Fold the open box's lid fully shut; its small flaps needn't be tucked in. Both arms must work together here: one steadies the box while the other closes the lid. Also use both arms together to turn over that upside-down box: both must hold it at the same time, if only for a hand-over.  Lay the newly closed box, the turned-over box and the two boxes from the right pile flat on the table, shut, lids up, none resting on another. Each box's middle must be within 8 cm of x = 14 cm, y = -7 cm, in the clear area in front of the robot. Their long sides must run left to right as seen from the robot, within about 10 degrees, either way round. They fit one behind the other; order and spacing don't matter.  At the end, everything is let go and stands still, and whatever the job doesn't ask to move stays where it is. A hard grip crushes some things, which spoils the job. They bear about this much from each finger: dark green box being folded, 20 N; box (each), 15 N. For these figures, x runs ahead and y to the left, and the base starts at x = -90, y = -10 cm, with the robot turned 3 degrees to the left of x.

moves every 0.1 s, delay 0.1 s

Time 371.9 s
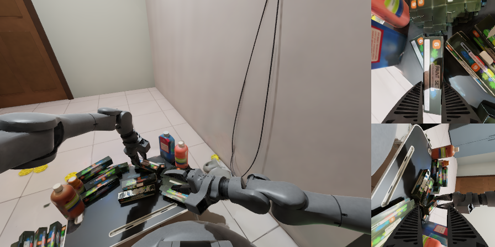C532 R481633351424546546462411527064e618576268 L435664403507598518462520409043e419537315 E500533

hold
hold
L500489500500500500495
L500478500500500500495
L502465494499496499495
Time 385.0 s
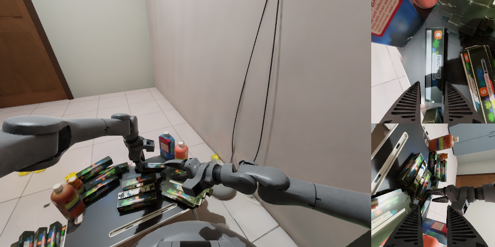C532 R478633365425546547462411527062e611583272 L434671402498598520505520402057e422540316 E500533

L501507500500501499495
L501502500500501500495
L500500500500500500495
L499500500500500500495
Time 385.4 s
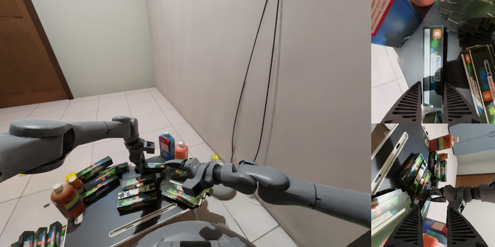C532 R478633365425546547462411527062e611583272 L434673402499598520505520402051e423541316 E500533

L499500500500500500495
L499500500500500500495
L499500500500500500495
hold
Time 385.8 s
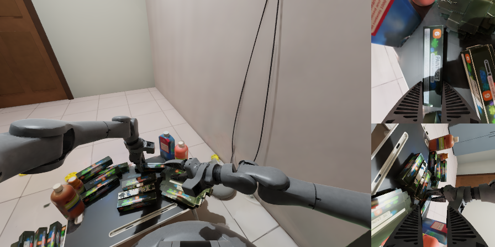C532 R478633365425546547462411527062e611583272 L434673402499598520505520402044e423541316 E500533

hold
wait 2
L500490500500500500495
L500479500500500500495
L498463501500499500495
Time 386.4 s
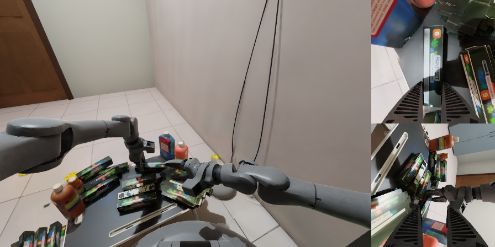C532 R478633365425546547462411527062e611583272 L435669402499598520505520402043e420538315 E500533

L497454500500499500508
L506457480494492495500
L514465459488486490500e476485488
L518475452486483488500e477493487
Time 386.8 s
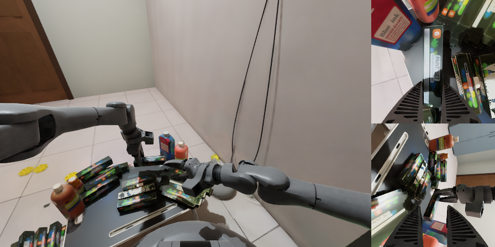C532 R478633365425546547462411527062e611583272 L439653395505599512515511402043e413531312 E500533

L517487446485482488500
L515493449486483489500
L514492455487485490500
L512494460488487491500
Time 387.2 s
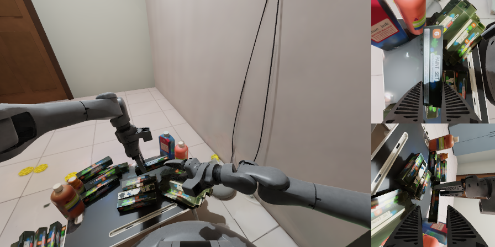C532 R478633365425546547462411527062e611583272 L447648375521598496537488408043e405529308 E500533

L511495465490488492500
L504498479494493496500
L498501492498498499500
L499501498
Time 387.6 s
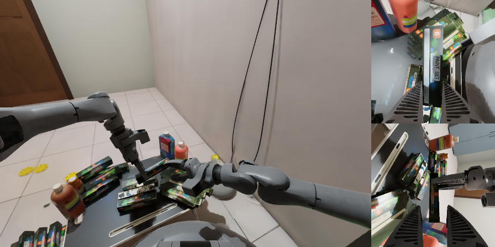C532 R478633365425546547462411527062e611583272 L450646367529595490545477414043e402530305 E500533

hold
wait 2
R492506507502499502500
R483511513503498503500
R477515515503498503495
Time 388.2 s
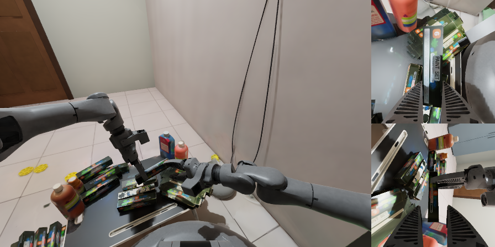C532 R476636367423544547464410525062e608585274 L450646366529595490545477414043e401530304 E500533

R475512517504498503495
R477509516503499502495
R480507514502499502500 Le503493503
R484504511 Le503492503
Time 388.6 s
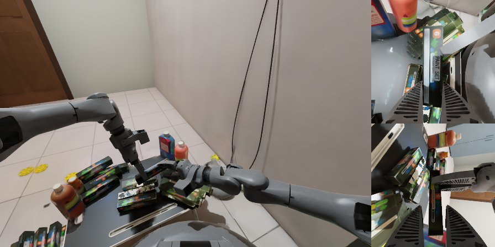C532 R467641373421540547466408521055e600589277 L451647365530595489545476414043e402529305 E500533

R487504508 L498497506
R492501505500500500495
R496499502500500500495 L499502500
R500500502500500500495 L498502500
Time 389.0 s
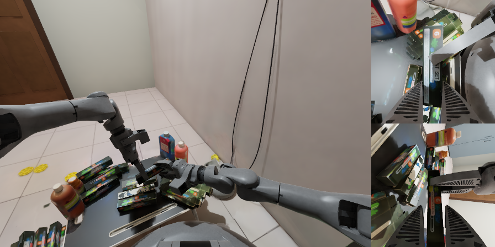C532 R464642374421540547466408521050e596590279 L450646366530595490545477414043e402528305 E500533

R500500502500500500495
R500499502500500500495
R500499501500500500495
R500500500500500500495
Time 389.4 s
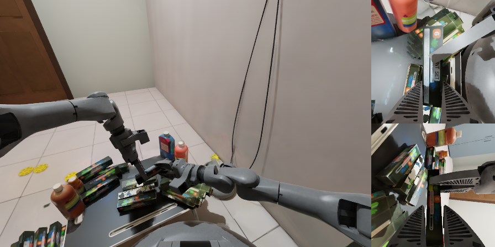C532 R464642375421540547466408521043e596590280 L450646366529595490545477414043e402528305 E500533

R500500500500500500495
hold
hold
hold
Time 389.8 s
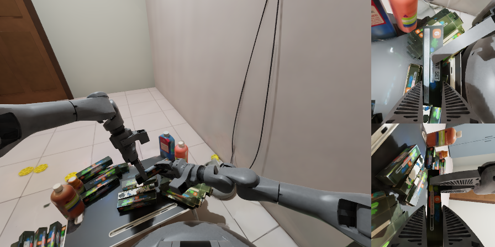C532 R464642375421540547466408521039e596590280 L450646366529595490545477414043e402528305 E500533

hold
R500500501500500500495
R500500501500500500495
R500500500500500500495
R500500500500500500508
hold
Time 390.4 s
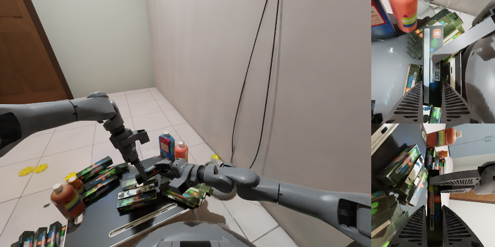C532 R464642375421540547466408521038e596590280 L450646366529595490545477414043e402528305 E500533

L500500499500500500521
L500500499500500500521
L500500500500500500512
hold
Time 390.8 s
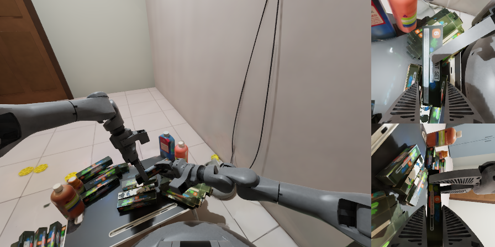C532 R464642375421540547466408521038e596590280 L450646366529595490545477414062e402528305 E500533

hold
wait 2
L496487501
L492474503
L488464506
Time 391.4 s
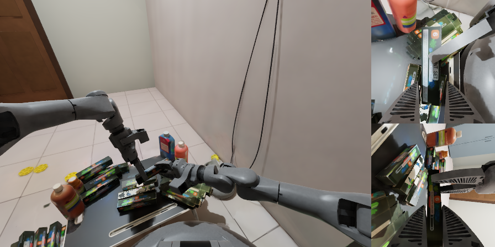C532 R464642375421540547466408521038e596590280 L449642366530595489545476414062e401525304 E500533

L486460507
R497502494496502499500 L489461506
R495505487491503498500 L493463505e500474496
R491507477485505498500 L495467503e502474497
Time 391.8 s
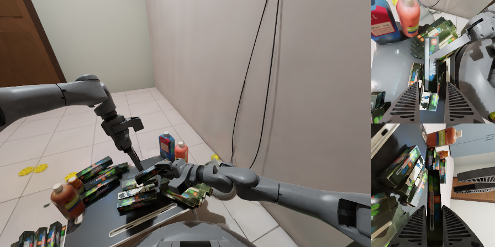C532 R463642373423544546465410527038e595591279 L445628366529595488545476414062e400518303 E500533

R489509471482507497500e489511493 L499465507
R485510464478508496500e481513494 L501479504
R483513458474509495500 L500493501
R482511459475509495500 Le504491501
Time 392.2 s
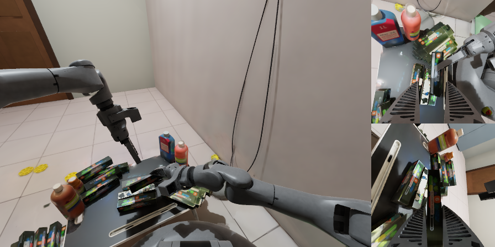C532 R459647360431562538464426556038e589594279 L445620368530595490545477414062e401511302 E500533

R482509462477508496500 Le505489502
R484508466479507497500 L500494506
R486507470480507497500
R488507475483507497500
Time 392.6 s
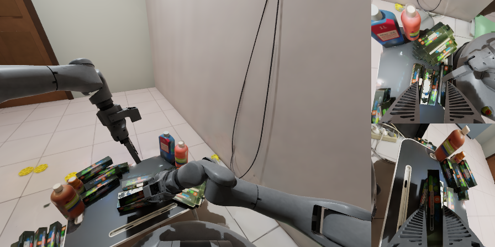C532 R454652345439576523467449580038e578597281 L445619368530595490545477414062e401509302 E500533

R489508479485506497500 L499502499
R492512484489504498500 Le506489502
R494515489492503498500 Le507488502
R498511494496502499500 L501495505
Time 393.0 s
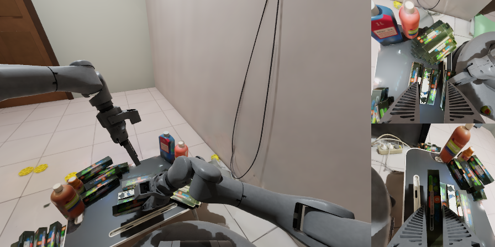C532 R451656339442580514471463588038e570598282 L445620368529595490545477413062e402508302 E500533

R499505496
R500503497 L499502498
R500503498 L499502498
R500503498
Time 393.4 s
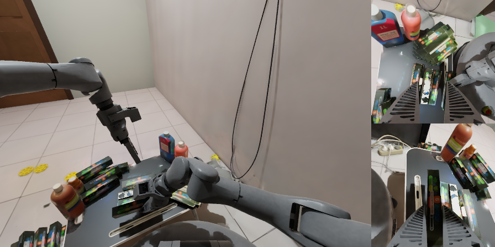C532 R450657338443581514471464589038e569598282 L445620368529595490545477414062e403507302 E500533

R500503498
R500502498
hold
hold
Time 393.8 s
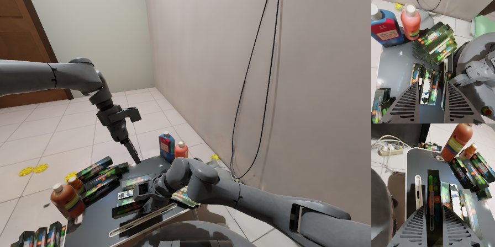C532 R450657338443581514472465589038e569598281 L445620368529595490545477414062e403506302 E500533

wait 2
R499511504500500499500
R497522508
R496525509500500499500
R496523506
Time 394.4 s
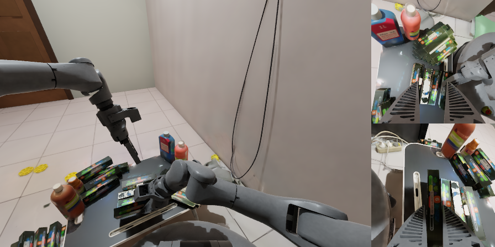C532 R450664341444582514472465589038e567598281 L445620368529595490545477414062e403506302 E500533

R496518504
R497514502
R500500500 B500500500
R500500500500500500500
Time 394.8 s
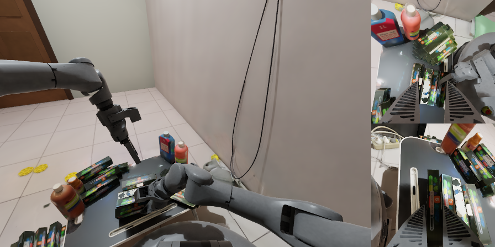C532 R449666342444581515472464589038e565599281 L445620368529595490545477414062e403506302 E500533

R501501499
R500498498
R500498498
hold
